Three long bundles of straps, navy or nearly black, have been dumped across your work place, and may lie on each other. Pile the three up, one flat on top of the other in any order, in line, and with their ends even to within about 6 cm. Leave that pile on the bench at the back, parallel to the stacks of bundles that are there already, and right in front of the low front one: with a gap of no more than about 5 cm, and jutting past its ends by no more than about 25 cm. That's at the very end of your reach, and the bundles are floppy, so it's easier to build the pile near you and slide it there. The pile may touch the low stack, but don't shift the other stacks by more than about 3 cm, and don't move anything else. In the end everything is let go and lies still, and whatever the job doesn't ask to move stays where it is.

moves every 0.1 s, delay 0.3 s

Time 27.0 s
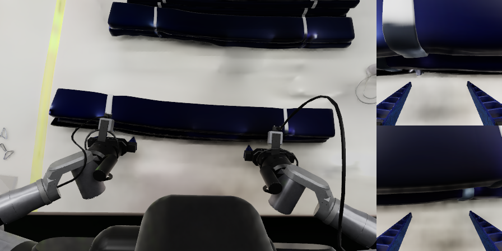C576 R568741292501581558600501496103e614655217 L435741302507581558599499488102e381654229

R501498528 L501498529e508510509
R501498529502500500500 L500498529503499499500
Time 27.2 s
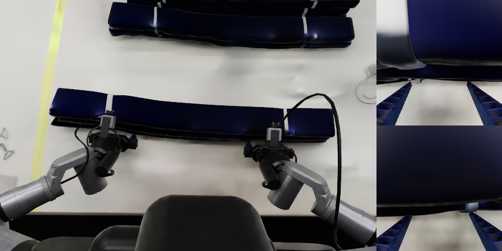C576 R569743296502581559600500497103e613656219 L435743306507581558599500487102e382656231

R501498531503500500500 L499498531504500500500
R501498531503501500500 L499498530503500500500
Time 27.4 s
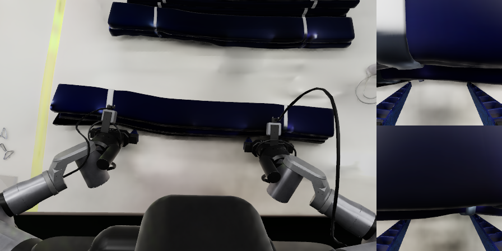C576 R569743301501580560600500497103e612657221 L435743311507580559599500487102e384658233

R501499530503501500500 L500498530503499500500
R501498531503500500500 L500498530503499500500
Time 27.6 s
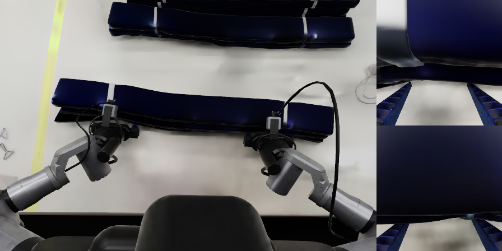C576 R569743307501579561600500497103e611658224 L435743316508579561599500488102e386659235

R501498530 L500499530503500500500
R501498531503500500500e490509512 L500499530503499500500
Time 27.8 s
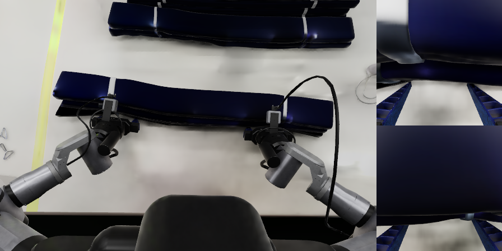C576 R569743314502578562600500497103e609660228 L436743323507578562599500488102e388660238

R501498531504500500500e489510511 L500499529
R501498530503501500500 L500498529503500499500
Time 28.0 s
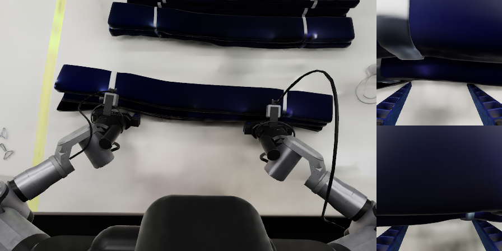C576 R570743318502578563600500497103e608661230 L436743327508577563599500488102e389661240

R501498531503501500500 L500498530504500499500e513507511
R500498531504500500500 L499499529503499500500e514509511
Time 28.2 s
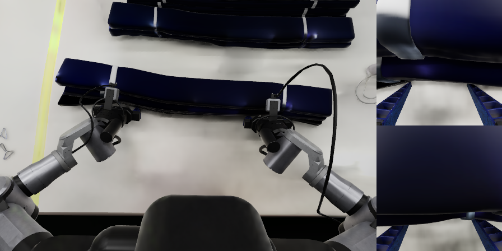C576 R570743325501576565600500497103e606663233 L436743334507576565599500489102e392662244

R501498530504500500500 L500498529503499500500
R501498529504500500500 L500497530505499500500
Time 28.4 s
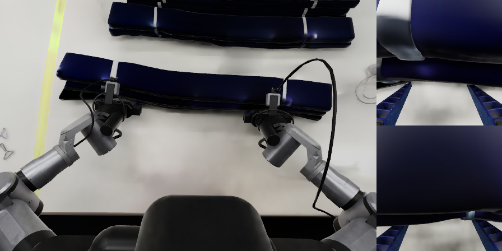C576 R570743329502575566600500497103e604664235 L436743339508575566599500488102e394663246

R501498529504500500500 L500498530505499499500
R501498530504500499500 L499499529505499499500
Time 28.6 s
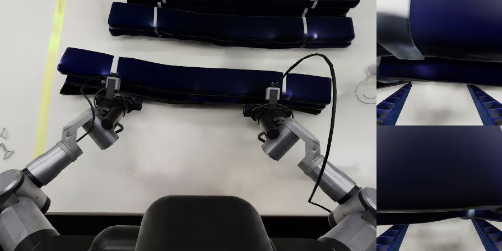C576 R570743335502574567600500497103e602665238 L437743344508573567599500488102e397665248

R501499530504500499500 L499498530505499500500
R501498530505500500500 L499498529504499500500
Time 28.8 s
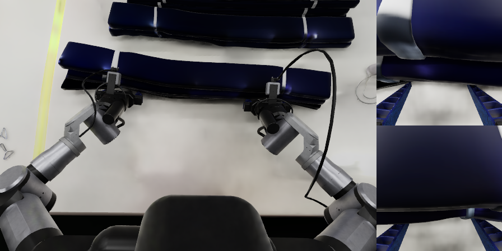C576 R571743341502572569600501497103e600665241 L437743350508571570599500489102e400666250

R501498529505501500500 L500498529504499500500
R501498529505501500500 L499499529505499500500
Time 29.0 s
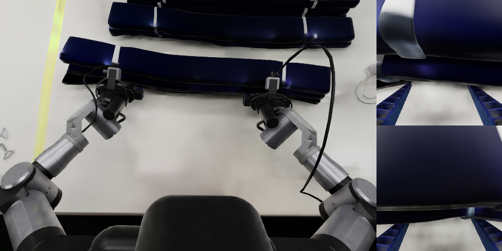C576 R571743346502570571600500497103e597666244 L437743355508569572599500489102e403667253

R501498530505500500500 L499499529505500500500
R501498519 L499499517
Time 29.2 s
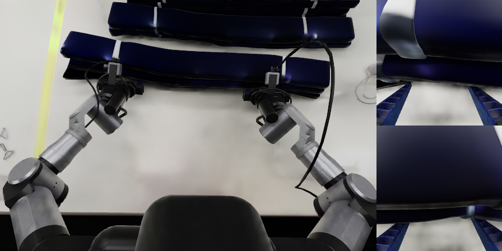C576 R571743352502568573600500497103e594667247 L437743361508567574599500489102e406667255

R501498516 L499498515502499500500
R500499517502500499500 L500499517502499500500
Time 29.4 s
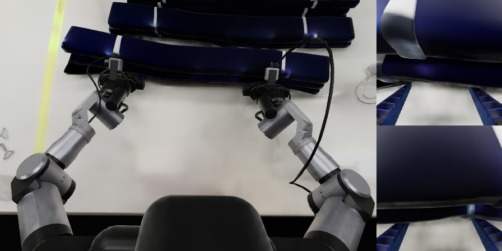C576 R571743358502566575600501496103e591668250 L438743367508564576599500489102e410667258

R500497519503500499500e485503509 L500498518503500499500
R500498512 L499498511
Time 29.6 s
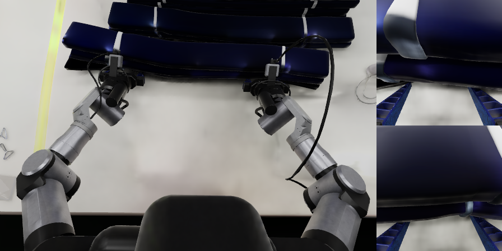C576 R571743361502565576600501496103e589668252 L437743370508563578599500490102e413667260

R501498510502501501500 L498499509
R500498510 L500499509501499500500
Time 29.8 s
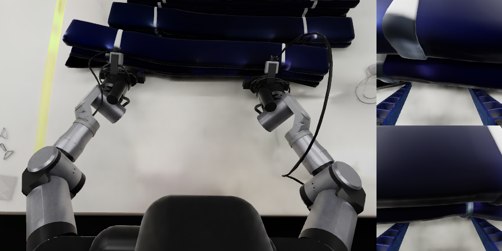C576 R572743365503563577600500496103e587668254 L438743373508561579599500490102e416667262

R500498510502500500500 L500498510502499501500e513501505
R500498509 L500499508
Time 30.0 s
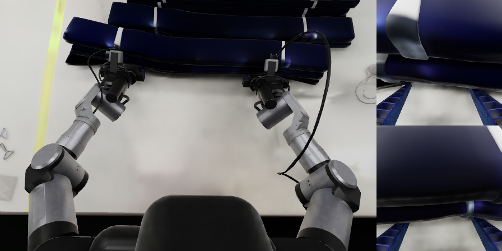C576 R572743366503563578600500496103e585668255 L438743375509561579599499489102e419666264

R499498508 L500498508502500499500
R499498506 L500498506
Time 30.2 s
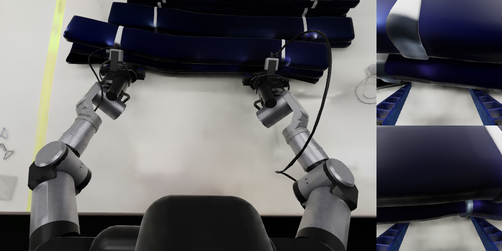C576 R572743368503562578600500496103e583668256 L438743377508560580599500490102e421666265

R499498506502500500500 L500499505
R499498507 L500499506
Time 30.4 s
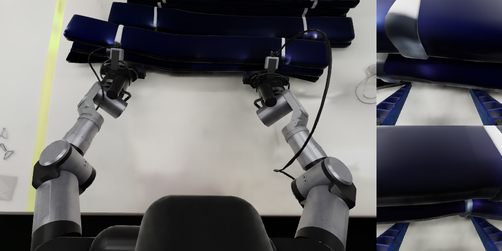C576 R572743370503561579600500496103e582668257 L438743378508559580599500490102e423666266

R499498506 L500498506
R499498504 L500498504
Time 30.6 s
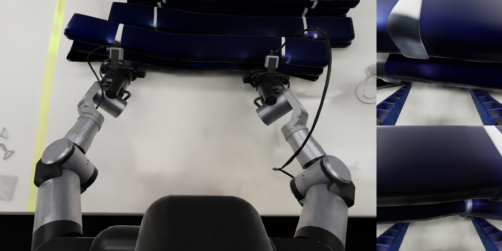C576 R572743371503561579600500496103e581668258 L438743379508559581599500490102e425665267

R498498502 L500498502
R498498501 L500498501
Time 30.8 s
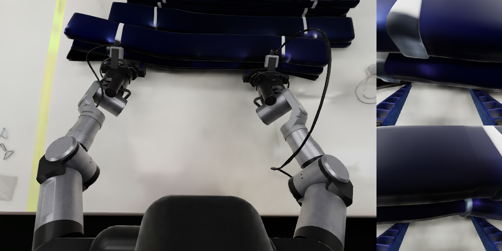C576 R572743372503560580600500496103e581668258 L438743380509559581599500490102e427665268

R498498501
R498498501
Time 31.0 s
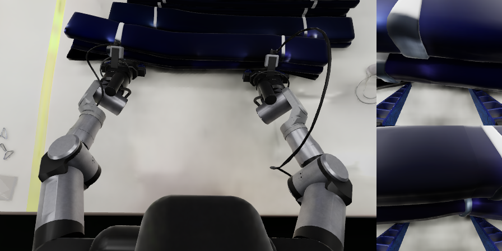C576 R572743372503560580600500496103e580668259 L438743380508559581599500490102e428664269

hold
hold
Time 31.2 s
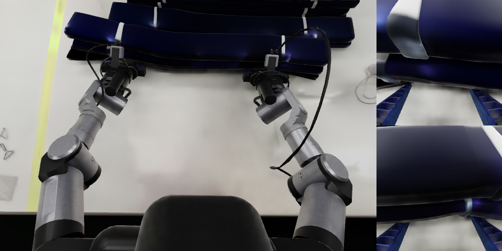C576 R572743372504560580600500496103e580668259 L438743380508559581599500490102e428664269

hold
hold
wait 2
